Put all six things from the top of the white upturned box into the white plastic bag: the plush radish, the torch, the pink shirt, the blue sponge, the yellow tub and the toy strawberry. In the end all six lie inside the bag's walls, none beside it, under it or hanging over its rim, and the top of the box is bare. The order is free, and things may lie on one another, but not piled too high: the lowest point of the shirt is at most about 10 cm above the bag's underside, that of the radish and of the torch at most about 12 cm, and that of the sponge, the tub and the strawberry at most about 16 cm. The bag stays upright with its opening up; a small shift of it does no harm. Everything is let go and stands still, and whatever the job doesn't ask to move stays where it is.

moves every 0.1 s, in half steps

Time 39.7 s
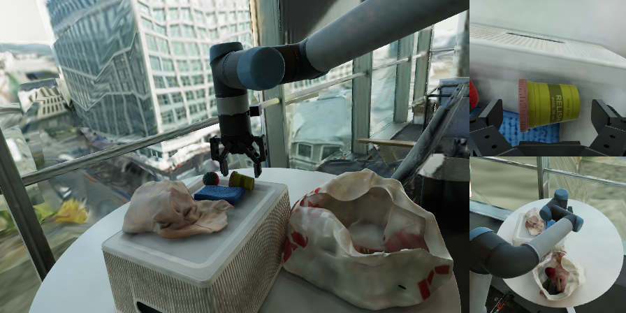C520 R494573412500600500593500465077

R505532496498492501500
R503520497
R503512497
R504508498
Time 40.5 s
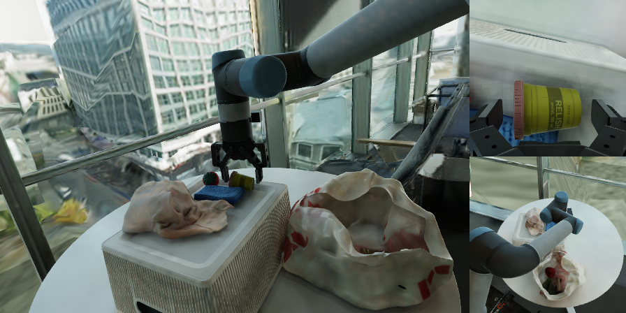C520 R494576411500600499594500467077

hold
hold
hold
hold
R498498501502500499460
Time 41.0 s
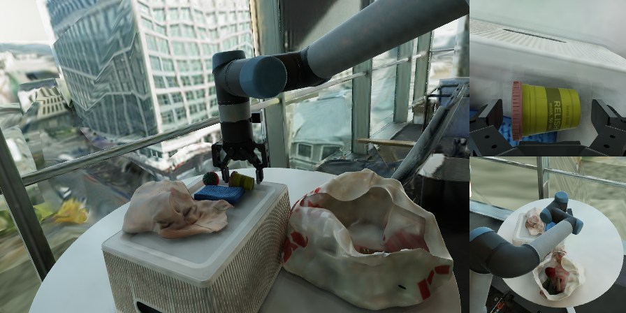C520 R494576411500600499594500467077

R498498501502500499460
R498498501502500499460
hold
R500498500500500500460
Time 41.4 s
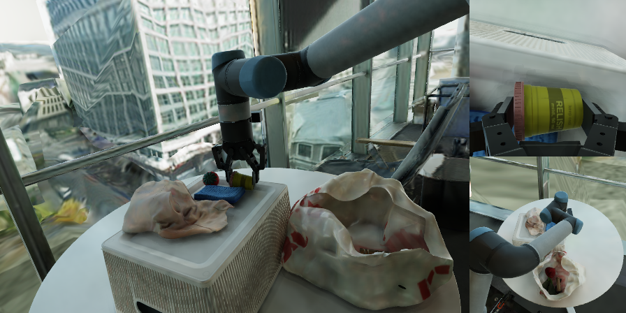C520 R494576411500600500594500467054

R500500500500500500460
R500500500500500500460
R500500500500500500460
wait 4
R500480500
R500458500
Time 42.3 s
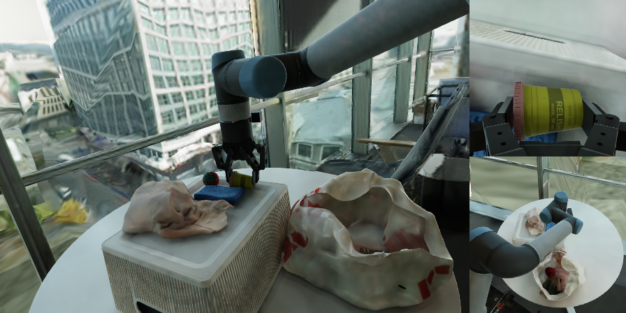C520 R494576411500600500594500467054

R516420491507500497490
R530386483516500493490
R573398453525502491490
R612420427530502489490
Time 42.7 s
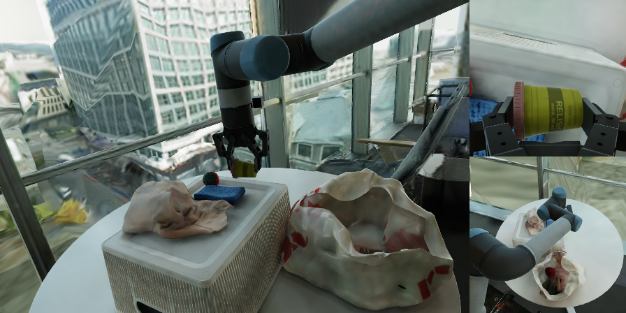C520 R498566409502600505594499467054

R646454404533502490490
R668480389535502489490
R680496382536502488490
R687506379537502486490
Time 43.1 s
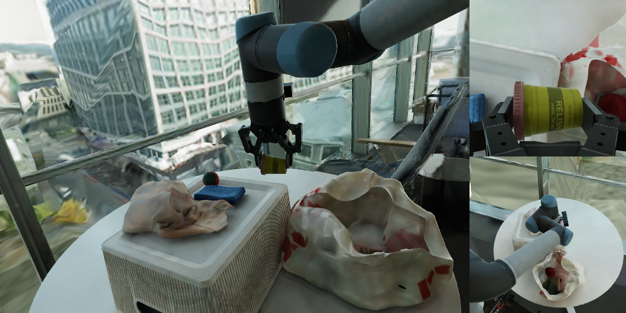C520 R516562397507598518594500466054

R689510378537502486490
R690514375537502486490
R682520381536502487490
R673526387534502487490
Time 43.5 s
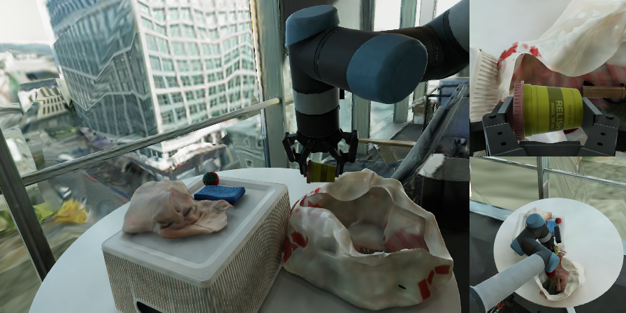C520 R539564382513593533594499465054

R651532401530502489490
R631536414526502491490
R600532434521500493490
R575528452515500495490
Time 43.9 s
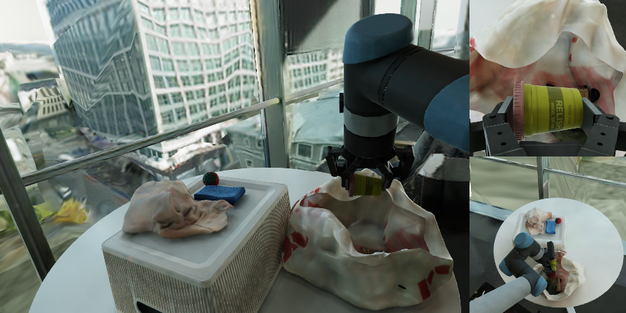C520 R555568372517589543594499465054

R547518468512500497490
R530512483506500499490
R516506491
R509502496
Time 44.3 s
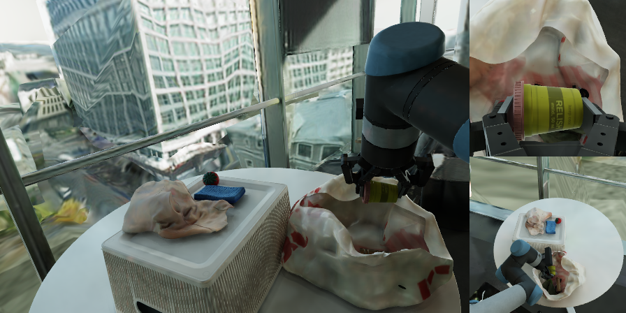C520 R559570369517587546594500465054

R505500498
hold
hold
hold
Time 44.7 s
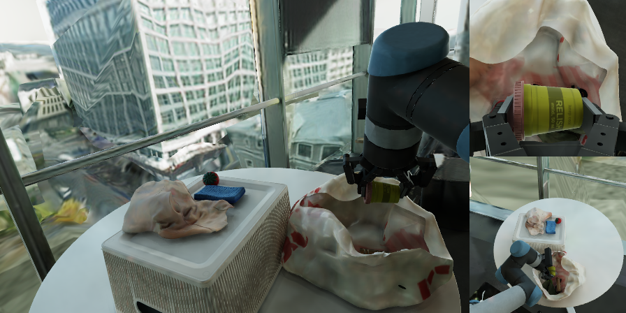C520 R560570369517587546594500465054

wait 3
R504520509499502498490
R509540520499504498490
R518580540
R526614559
R532642573
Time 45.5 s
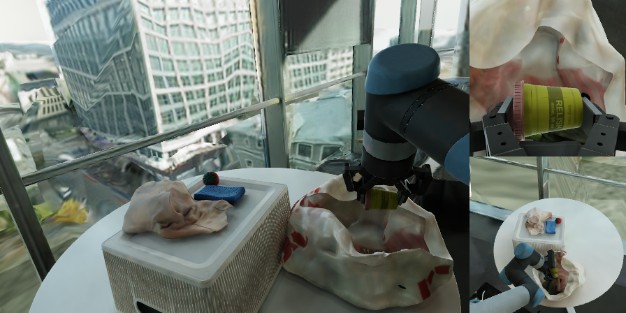C520 R561577373518587546593500464054

R535660581
R536656578
R534648572
R530632563
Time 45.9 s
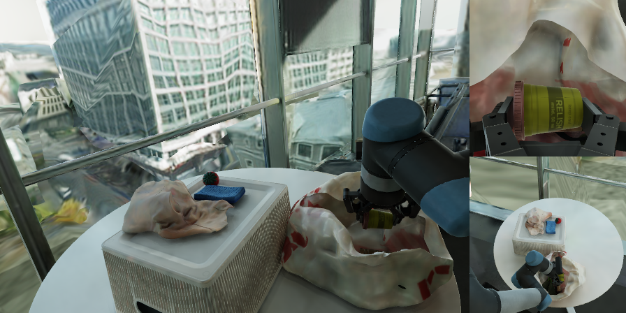C520 R565595382519587546593500463054

R527618556
R521594548
R515576539
R510550528
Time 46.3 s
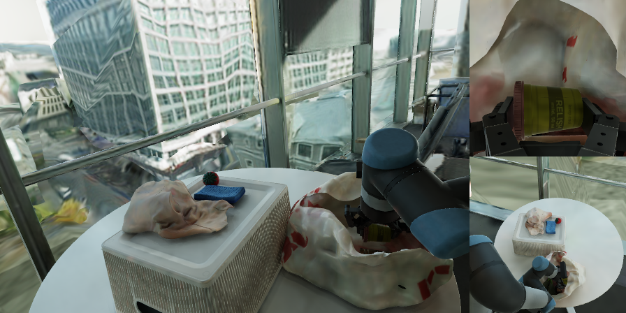C520 R568607388519587546593499463054

R506532519
R503518512
R501510508
R500504504
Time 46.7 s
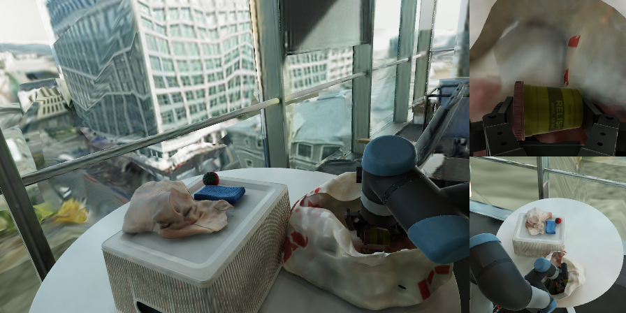C520 R569610389519587546593499463054

R500502504
R500502504
hold
R498498501500500500516
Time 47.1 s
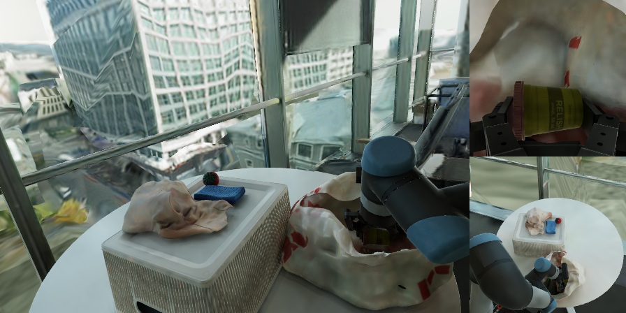C520 R569610390519587546593499463054

R499496498500500500516
R498496496500500500516
R498496496500500500516
R498496496500500500515
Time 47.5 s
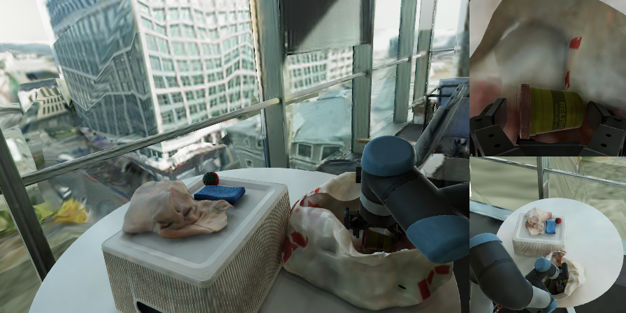C520 R569610390519587546593499463069

R499496498
R499496498
R499498498
hold
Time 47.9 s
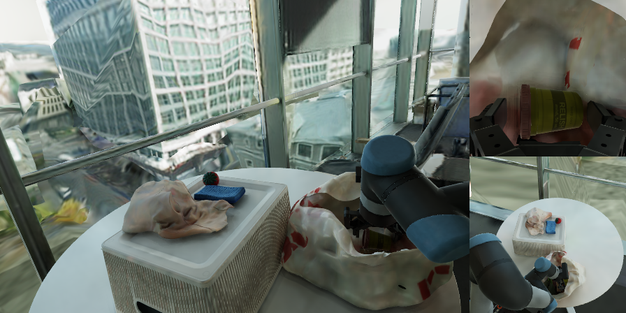C520 R569610390519587546593499463070

hold
R497482488
R492464477
R483422457
R477388438
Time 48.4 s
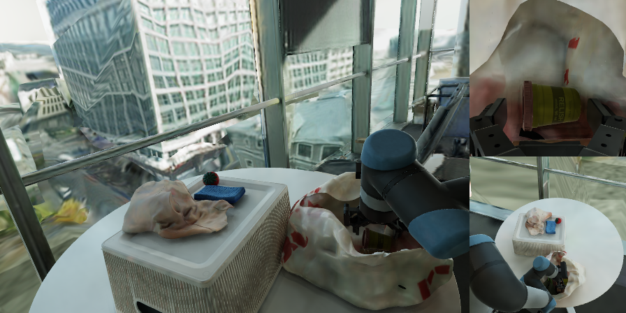C520 R568605388519587546593499463070

R469354420496500502500
R465332406495500502500
R460318398487500506500
R454310396484500507500
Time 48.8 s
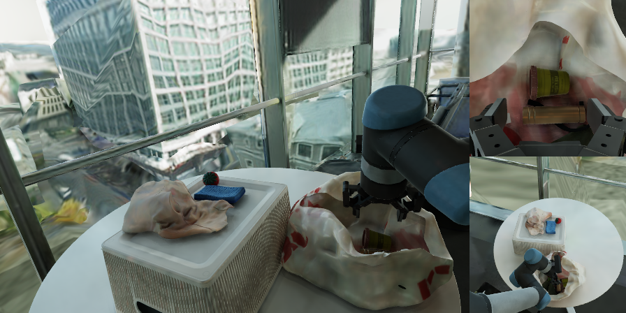C520 R563586378518588544593500463070

R422322427478502510500
R392336458473502512500
R358378510473502512500
R335414552473500512500
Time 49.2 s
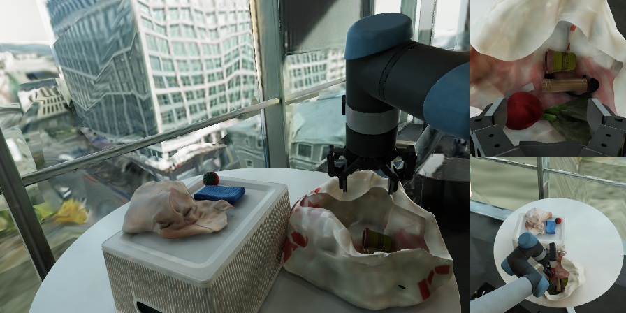C520 R554569371515592536593500463070

R319448586474500511500
R312474609474500509500
R308488621475500509500
R306498626475500509500
